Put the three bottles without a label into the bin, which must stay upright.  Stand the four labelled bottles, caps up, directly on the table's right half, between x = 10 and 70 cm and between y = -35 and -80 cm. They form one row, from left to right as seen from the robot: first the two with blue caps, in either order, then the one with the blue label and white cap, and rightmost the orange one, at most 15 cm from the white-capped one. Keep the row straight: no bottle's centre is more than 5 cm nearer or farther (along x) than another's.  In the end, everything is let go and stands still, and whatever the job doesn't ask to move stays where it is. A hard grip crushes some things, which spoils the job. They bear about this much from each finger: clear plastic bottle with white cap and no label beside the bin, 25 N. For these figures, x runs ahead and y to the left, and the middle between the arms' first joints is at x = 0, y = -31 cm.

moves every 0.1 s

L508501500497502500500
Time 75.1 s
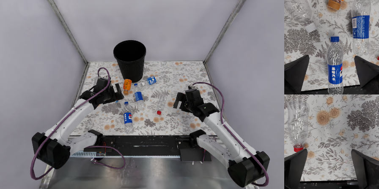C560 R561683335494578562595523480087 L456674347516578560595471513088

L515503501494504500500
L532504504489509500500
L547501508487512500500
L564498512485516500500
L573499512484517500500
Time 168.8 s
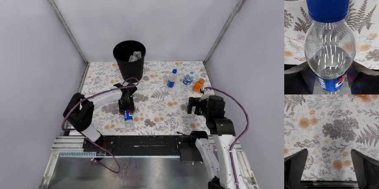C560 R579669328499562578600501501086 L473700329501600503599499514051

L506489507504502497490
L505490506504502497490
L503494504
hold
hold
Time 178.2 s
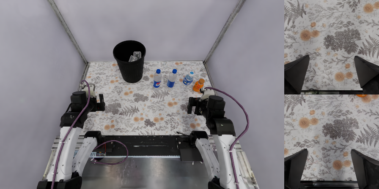C560 R579669328499562578600501501086 L427669335500564576600500499087

hold
hold
hold
hold
hold
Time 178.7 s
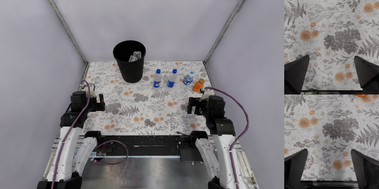C560 R579669328499562578600501501086 L427669335500564576600500499087

hold
hold
hold
hold
hold
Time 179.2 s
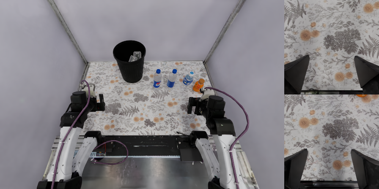C560 R579669328499562578600501501086 L427669335500564576600500499087

done
